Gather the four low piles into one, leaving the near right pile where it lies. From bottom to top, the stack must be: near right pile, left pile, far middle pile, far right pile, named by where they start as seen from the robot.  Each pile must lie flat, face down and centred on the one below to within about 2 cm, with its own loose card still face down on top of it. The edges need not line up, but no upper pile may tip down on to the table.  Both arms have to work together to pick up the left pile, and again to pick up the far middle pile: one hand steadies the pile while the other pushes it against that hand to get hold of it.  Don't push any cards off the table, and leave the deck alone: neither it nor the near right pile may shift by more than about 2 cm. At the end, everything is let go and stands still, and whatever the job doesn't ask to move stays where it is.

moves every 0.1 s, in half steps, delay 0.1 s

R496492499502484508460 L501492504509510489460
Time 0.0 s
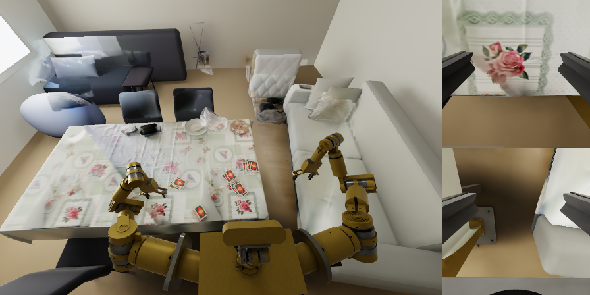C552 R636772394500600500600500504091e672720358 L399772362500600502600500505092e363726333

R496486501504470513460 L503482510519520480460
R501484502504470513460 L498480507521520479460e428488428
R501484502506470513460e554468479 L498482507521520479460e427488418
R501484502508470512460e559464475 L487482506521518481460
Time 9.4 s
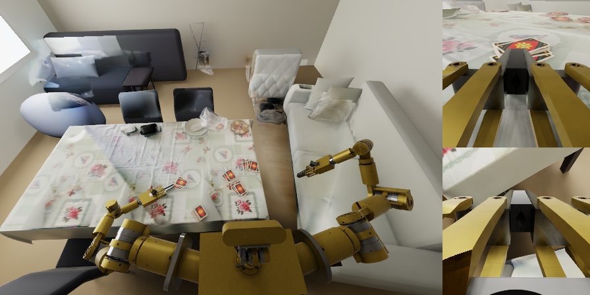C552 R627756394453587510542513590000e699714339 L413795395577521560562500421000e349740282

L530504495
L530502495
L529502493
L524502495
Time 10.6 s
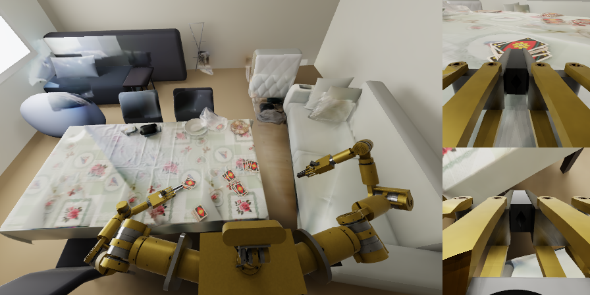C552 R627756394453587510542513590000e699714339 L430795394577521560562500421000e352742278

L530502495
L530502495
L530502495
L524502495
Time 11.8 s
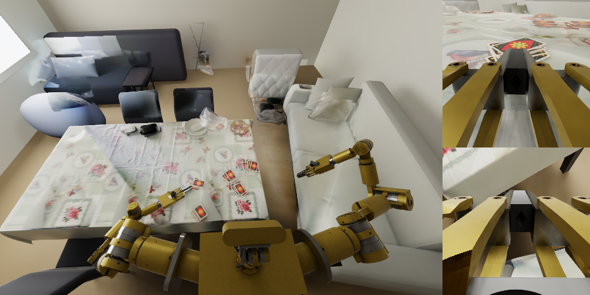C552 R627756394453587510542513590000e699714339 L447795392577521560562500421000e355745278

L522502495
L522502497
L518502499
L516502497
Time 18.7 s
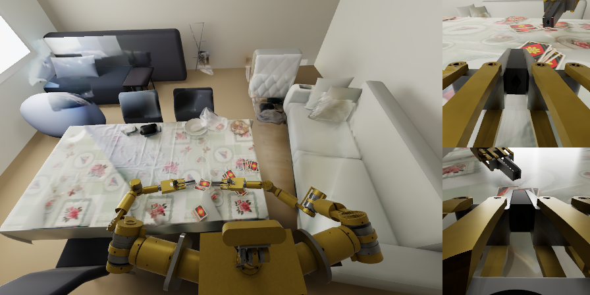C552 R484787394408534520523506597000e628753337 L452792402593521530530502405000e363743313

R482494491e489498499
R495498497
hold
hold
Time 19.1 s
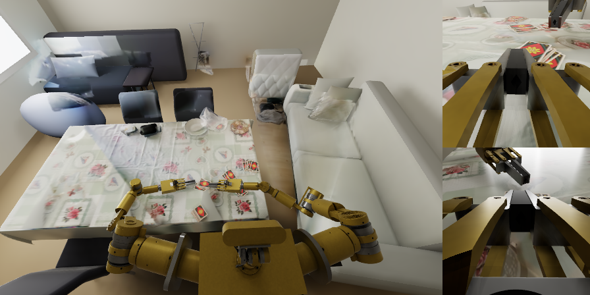C552 R480786392408534519522504597000e625753337 L452792402593521530530502405000e363743313

hold
R500504500
R501506502 L499500503
R500506500
R498506501
R498506501 L499500503
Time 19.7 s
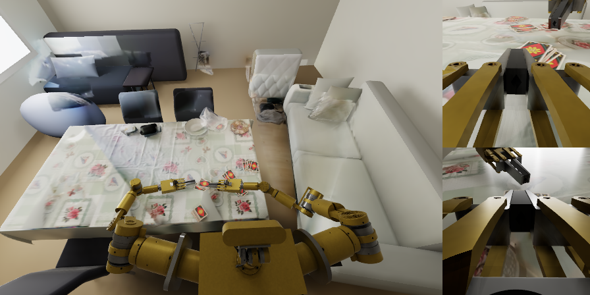C552 R480787392408534519522503598000e624753337 L452792402593521530530502405000e363743313

R500506500
R500506500 L499500503
R500506500
R500504500 L499500503
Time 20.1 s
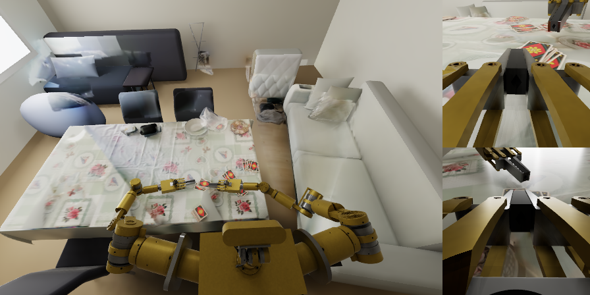C552 R480788393408534520522503597000e624753336 L452792402593521530530502405000e363743314

R500504500
R500506500 L497500503
R500504500
R500504500
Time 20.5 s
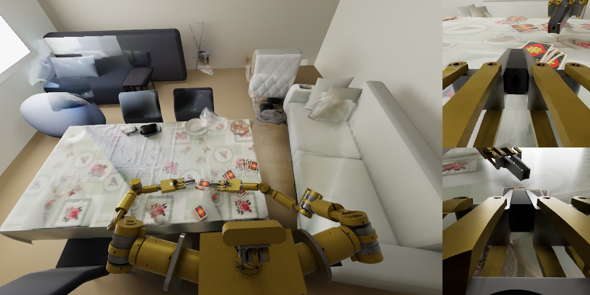C552 R480789393408534520522503597000e623753336 L451792403593521530530502405000e363743314

R500506500
R500506500 L499500503
R500504500
R500504500
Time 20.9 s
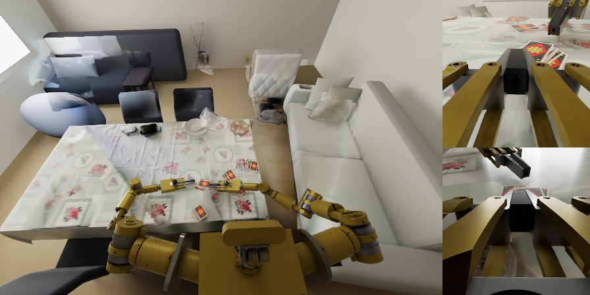C552 R480790393408534520522503597000e623754335 L451792403593521530530502405000e364743314

hold
hold
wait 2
R498502501 L498502501
R500504500 L498504501
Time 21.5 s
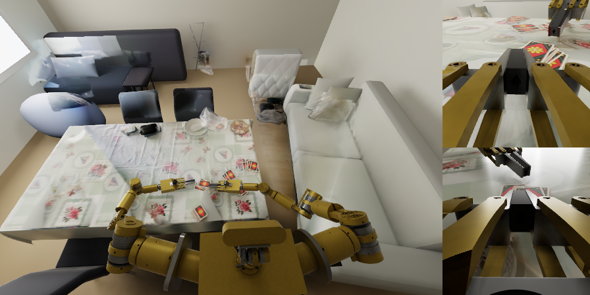C552 R480790393408534520522503597000e623754335 L451792403593521530530502405000e364743314

hold
R500504500 L500502500
R500504500 L500504500
hold
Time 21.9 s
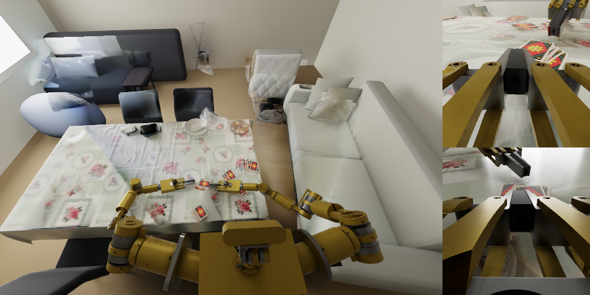C552 R480791393408534520522503597000e622754335 L451793403593521530530502405000e364743315

R500504500 L500502500
R500506500 L500504500
R500506500 L500506500
R500506500 L500506500
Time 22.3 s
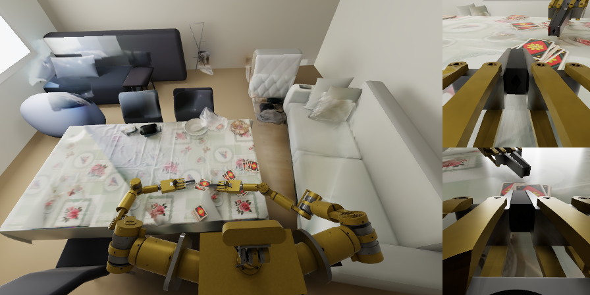C552 R480792393408534520522503597000e622754334 L451794403593521530530502405000e364743315

hold
R498502501 L500502500
R500504500 L500504500
R500504500 L500506500
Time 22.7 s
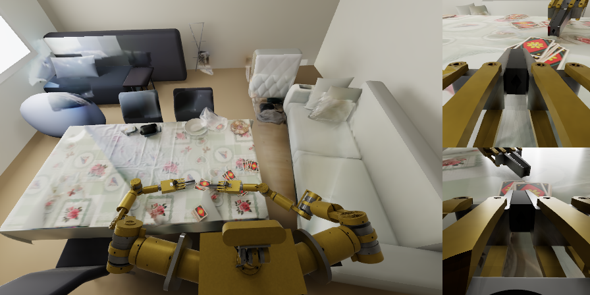C552 R480792393408534520522503597000e621754334 L451794403593521530530502405000e365743315

R500506500 L500506500
hold
R500504500 L500502500
R500504500 L500504500
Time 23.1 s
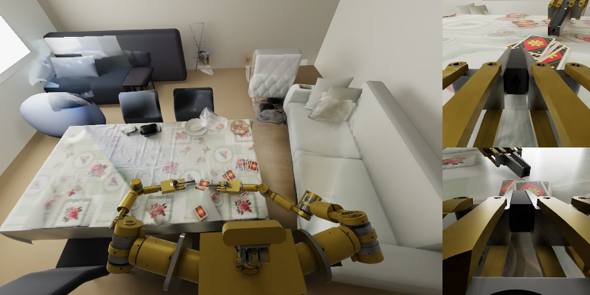C552 R480793393408534520522503597000e621755334 L451795403593521530530502405000e366743316

R500506500 L500506500
R500506500 L500504500
R500500500 L500500500
R500500500
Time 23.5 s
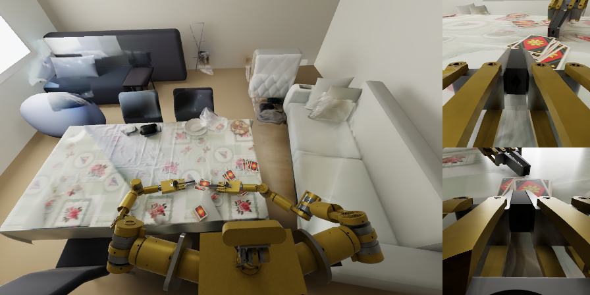C552 R480794393408534520522504597000e621755333 L451795403593521530530502405000e366744316

hold
hold
L500502500
hold
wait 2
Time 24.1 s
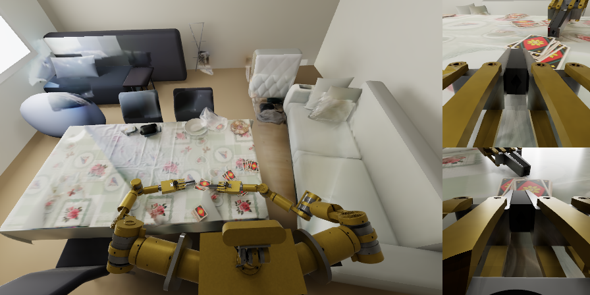C552 R480794393408534520522504597000e621755333 L451795403593521530530502405000e366744316

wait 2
R500502500
R500504500
R500504500
R500506500
R499506498
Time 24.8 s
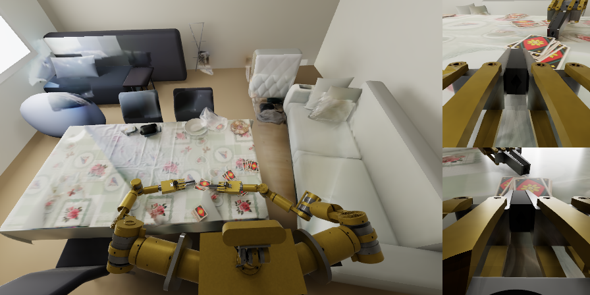C552 R480795393408534520522503597000e620755333 L451795403593520530530502405000e366744316

R500504500
R500504500
R500506500
R500500500
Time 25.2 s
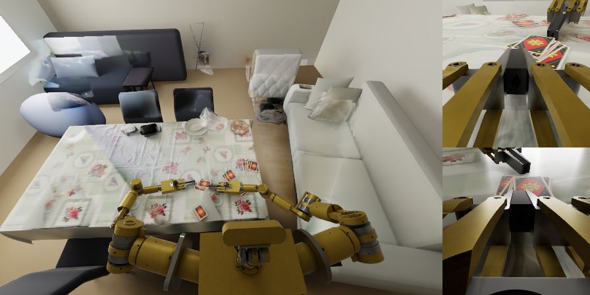C552 R480795393408534520522504597000e620755332 L451795403593520530530502405000e366744316

R500500500
hold
hold
R498502501
R496500501
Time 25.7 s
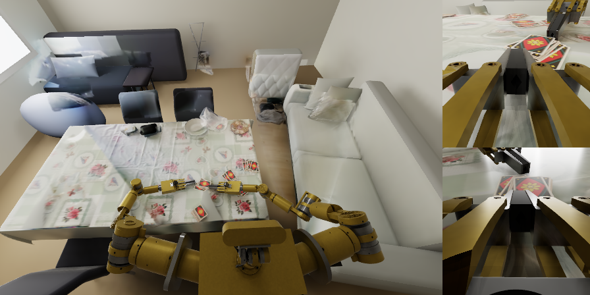C552 R480795393408533520522504597000e620755332 L451795403593520530530502405000e366744316

R496500501
R496500501
hold
R496502499
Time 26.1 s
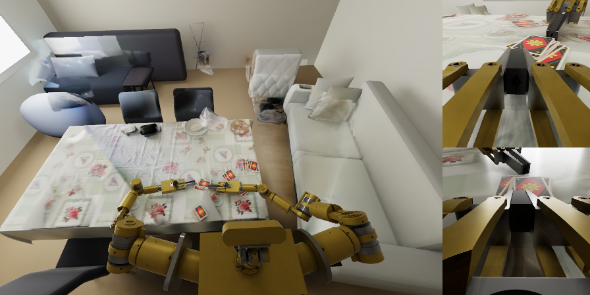C552 R479795393408533520522504597000e619755332 L451795403593520530530502405000e366744316

R496502501
R494500502
R500500500
R500500500
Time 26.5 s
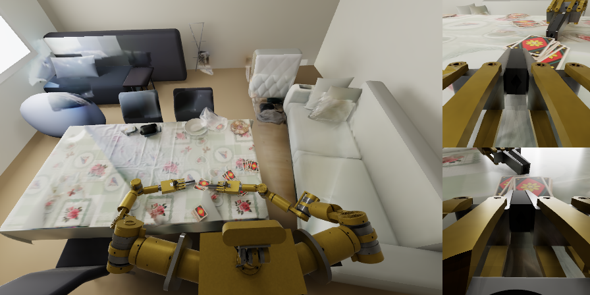C552 R478795394408533520522504597000e618755332 L451795403593521530531502405000e366743316

R500500500
R502498499
R504498499
hold
R500500500
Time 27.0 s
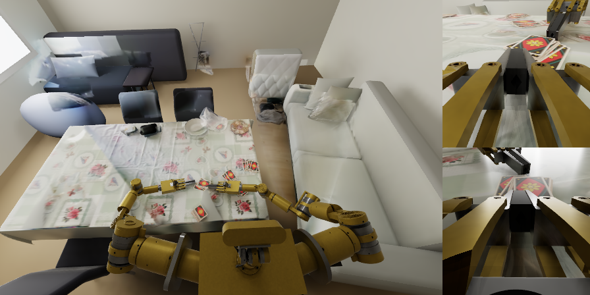C552 R479795394408534520522504597000e618755333 L451795403593521530531502405000e366743316

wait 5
R496500501
R496502501
R494500502
R500500500
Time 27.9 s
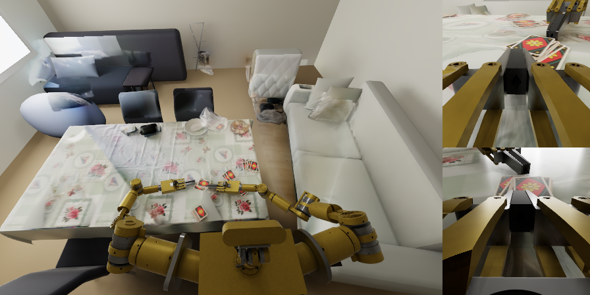C552 R478795394408533520522504597000e618755332 L451795403593521530531502405000e366743316

R500500500500500500500
R498496501
R500498500
R500500500
R498500501
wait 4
R498500501 L502502499
R496500501 L502502499
R496498499 L504498499
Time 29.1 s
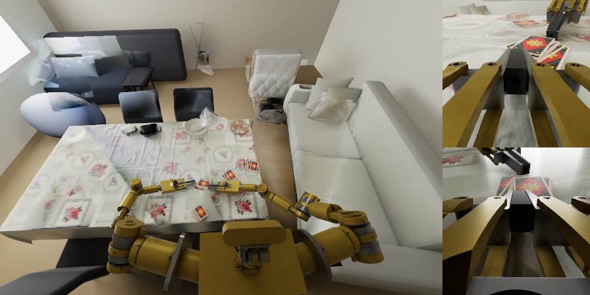C552 R478795394408533520523504597000e618755332 L451795403593521530531502405000e366743316

R496498499 L504496499
R498498501502500499500 L501496497
R498496501 L501496497
R497492499501500504500 L503490497501500497500
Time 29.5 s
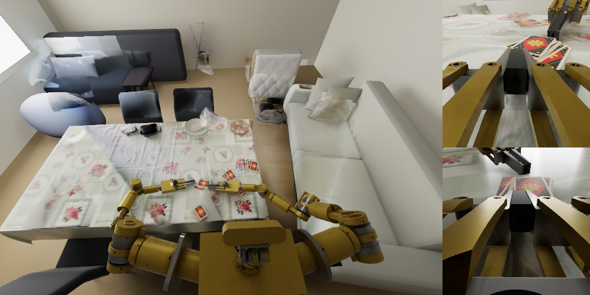C552 R478795394408534520523504597000e618755332 L450795404593521531531503405000e366743316

R497488499 L503486497
R497484499502500506500 L503480497500500494500
R499476498505498509500 L503472497501500491500
R499472498504498511500 L504468499501500489500
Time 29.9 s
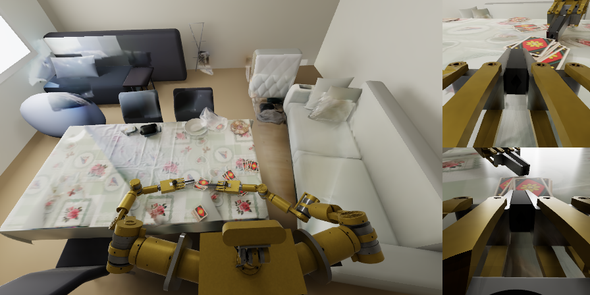C552 R478793394407530521522503597000e618755331 L450792404593518532532503405000e365743315

R499470498504500513500 L501464497501500489500
R499470498504500511500 L502466499501500489500
R501474496503500510500 L501468497499502490500
R499478498503500510500 L502474499500500492500
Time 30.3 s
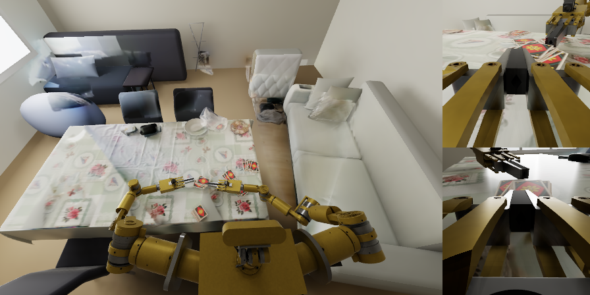C552 R478786394405521521522501598000e617757327 L450785403594511532532501405000e365744314

R499484498502500506500 L503480501
R499492498 L502490499
R497496499 L501498497
hold
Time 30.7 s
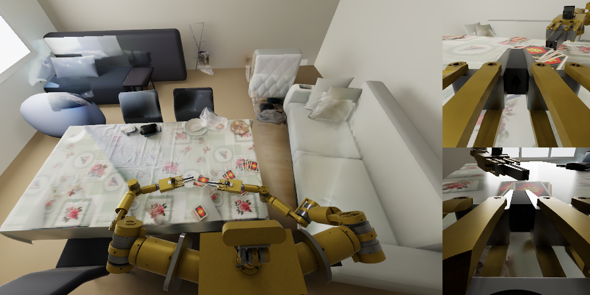C552 R479784394404517522522500598000e617758326 L450782404594508532532500405000e365744314

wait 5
R501500497 L505498496
R506500498 L510498497
R512498498 L515500495
R516498497 L519500494
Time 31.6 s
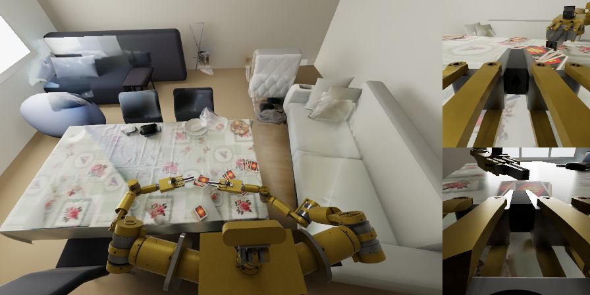C552 R480783394404517522522500598000e618758325 L451782404594508532532500405000e365744313

R520500496 L523500493
R524502497 L527500494
R526502496 L529500493
R528502496 L531500492
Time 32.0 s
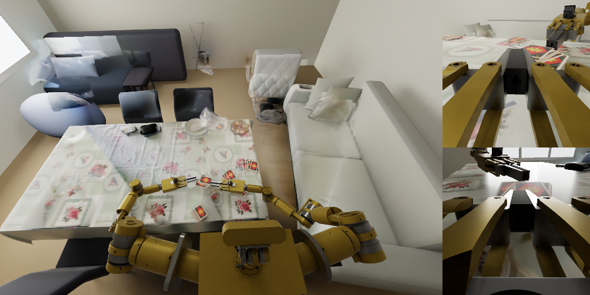C552 R484783394404517522522500598000e622760325 L456782403594508532532500405000e365745312

R528502496 L531500492
R528502496 L531500492
R528502496 L531498492
R528502496501500502500 L531498491
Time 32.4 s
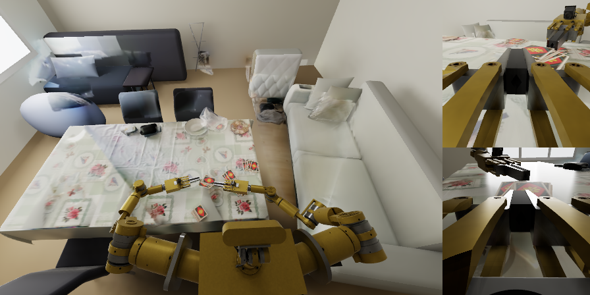C552 R490783393404517522522500598000e628761324 L462782403594508532533500405000e366746311

R528502496 L531500491
R522502497 L525500492
R522502497 L525498494
R526500496 L529498493
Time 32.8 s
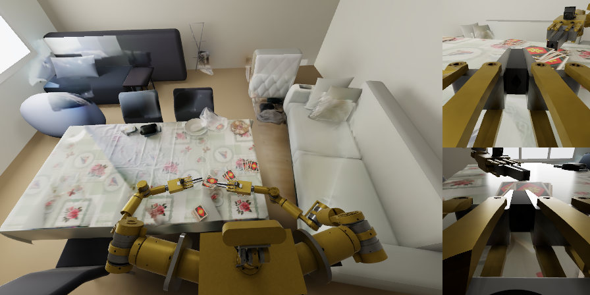C552 R495783392404516522522500598000e632762322 L467781402594508532532500405000e367747310

R528502496501500502500 L531500492
R528502496 L531500492
R528502496 L531500492
R529502497501500502500 L531498492
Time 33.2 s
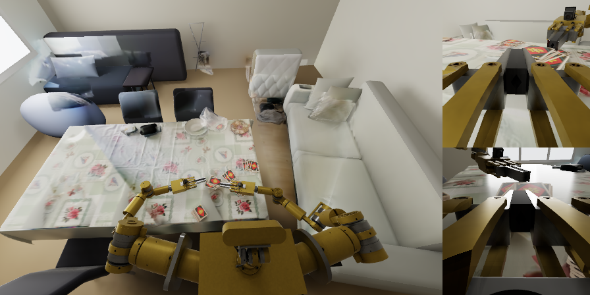C552 R501783391404515522522500598000e637763320 L473782401594508532532500405000e369749310

R529502497 L531498492
R522502497 L525500492
R522502497501500502500 L527500492
R526502496 L529498493
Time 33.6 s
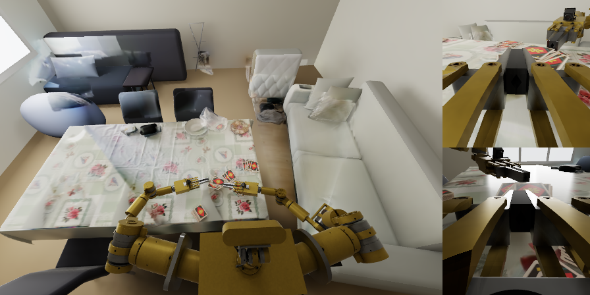C552 R506783391403514522522500598000e641763318 L478782401594508532532500405000e370750310

R528502496 L531498492
R528502496501500502500 L531500492
R528502496 L531498492
R528502496 L531498491
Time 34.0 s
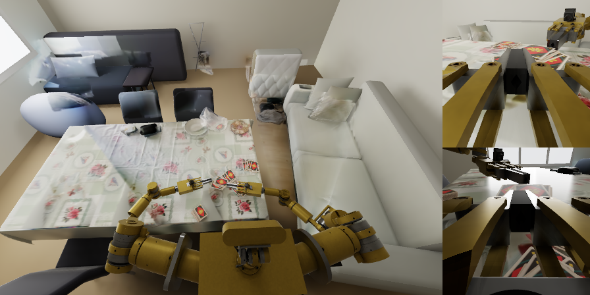C552 R512783390403512522522500598000e645764316 L484782400594508532532500405000e372751310

R529502497501500502500 L531498491
R522502497 L525500492
R522502497 L527498494
R526500496 L529498493
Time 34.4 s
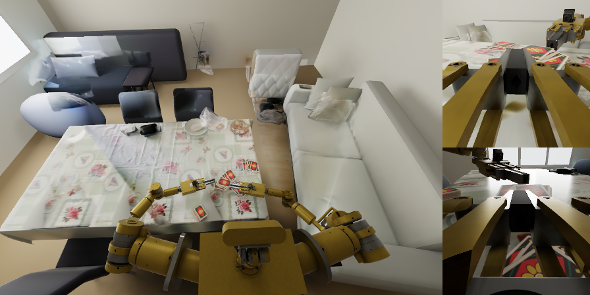C552 R517783389403511522522501598000e649764314 L489782399594508532532500405000e374752310

R528502496501500502500 L531498492
R528502496 L531498492
R528502496 L531498492
R528502496501500502500 L531498492
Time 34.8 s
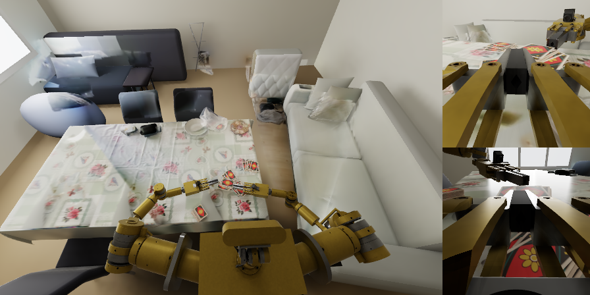C552 R523783388403510522522501598000e652764312 L495782398594508532532500405000e376753310

R529502497 L531498492
R522502497 L525498492
R522502497 L525498494
R526504496 L529500493
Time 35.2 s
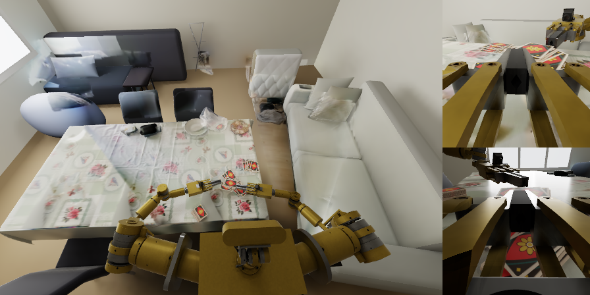C552 R529783388403509522522501598000e656763310 L500783397594509532532500405000e379754311

R528504496501500502500 L533500492
R528504496 L533498492
R528504496 L531498492
R528504496 L531498492
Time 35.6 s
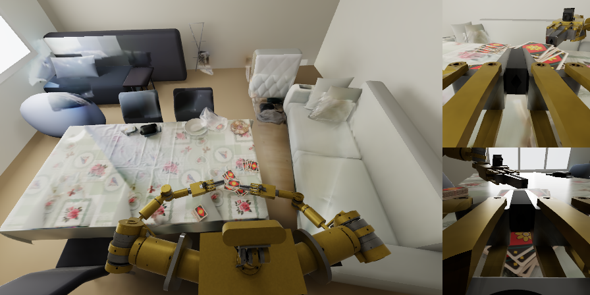C552 R535783387403508522522500598000e659763309 L506783396594509532532500405000e382755312

R528504496 L531498492
R522504497 L525498494
R520506498 L524502495
R522510495 L525508494
